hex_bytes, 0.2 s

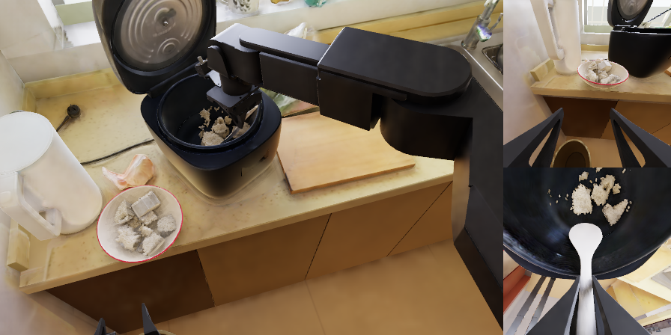R -19 557 492, 9 99 -7, 68 -1 73, 16. L -227 683 138, -33 24 91, 94 0 34, 70. Camera 773, 0 83 56, 100 0 0

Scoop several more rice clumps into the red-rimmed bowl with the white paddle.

80F8058138007CB7FAFFF8008008008008008004BB
